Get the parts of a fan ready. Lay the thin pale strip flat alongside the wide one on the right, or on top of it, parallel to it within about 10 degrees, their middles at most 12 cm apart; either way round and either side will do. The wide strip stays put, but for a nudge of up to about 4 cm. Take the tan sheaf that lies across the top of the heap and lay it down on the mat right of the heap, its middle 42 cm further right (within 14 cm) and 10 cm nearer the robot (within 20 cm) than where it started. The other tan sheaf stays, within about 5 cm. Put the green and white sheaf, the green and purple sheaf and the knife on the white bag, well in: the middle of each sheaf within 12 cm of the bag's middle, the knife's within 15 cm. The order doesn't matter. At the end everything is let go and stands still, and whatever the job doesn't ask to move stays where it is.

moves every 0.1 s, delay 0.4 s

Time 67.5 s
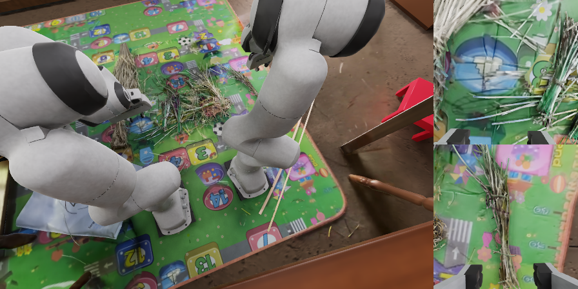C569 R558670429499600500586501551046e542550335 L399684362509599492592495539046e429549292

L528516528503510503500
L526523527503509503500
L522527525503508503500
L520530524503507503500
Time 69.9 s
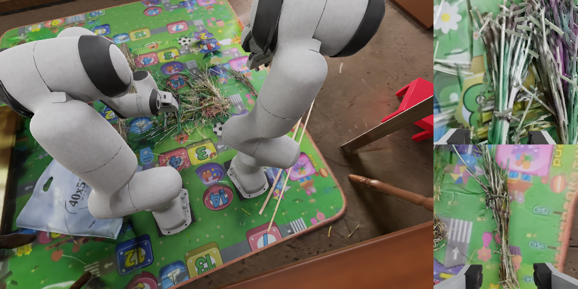C569 R558670429499600500586501551046e542550335 L422702378501600499600499508046e429559312

L499497499
L499497499
L500497499
L500498499
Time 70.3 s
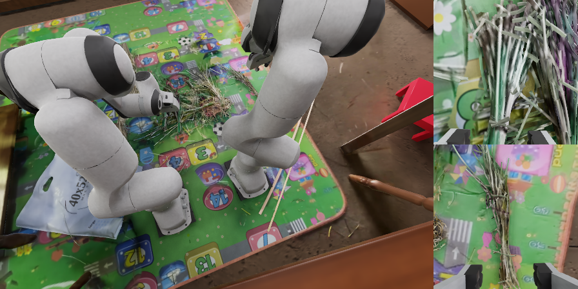C569 R558670429499600500586501551046e542550335 L423704379500600499600500508046e430560315

L500498499
L500498499
L500498499
L500498498
L500498498
L500498498
L500499498
L500499497
L500500497
L500500497
L500500498
hold
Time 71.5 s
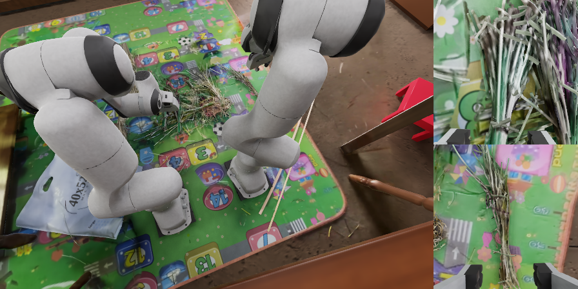C569 R558670429499600500586501551046e542550335 L423703380500600500600500508046e430560314

hold
hold
hold
L500503500
L500506500
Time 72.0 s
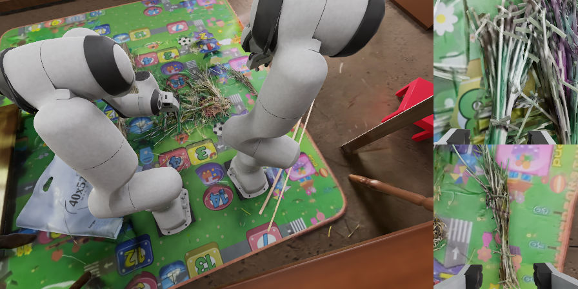C569 R558670429499600500586501551046e542550335 L423703379500600499600500508046e430560314

L500506500
L500509500
L499512501
L499512502
L499515503
L499516503
L499516504
L499516505
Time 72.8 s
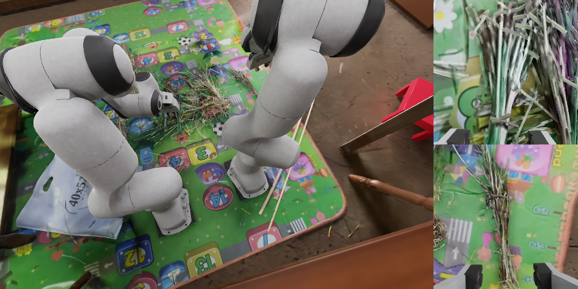C569 R558670429499600500586501551046e542550335 L423704378500600499600500508046e430560314

L499517505
L499516506
L499516506
L499517507
